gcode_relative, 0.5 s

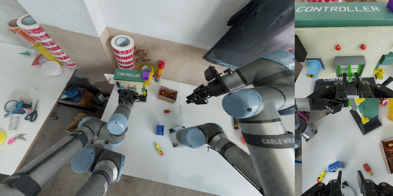R 203 -281 327, -3 55 -84, 76 -53 -37, 33. L 343 35 190, 74 -20 -64, -24 -97 2, 19. Camera 69 6 762, 37 -13 -92, -15 -99 7

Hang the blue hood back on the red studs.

T1 G91 G1 X0.0 Y0.0 Z0.0 A0.0 B0.0 C0.0 S33.2
T2 G91 G1 X-12.0 Y1.7 Z12.5 A-5.6 B-2.3 C-6.1 S19.3
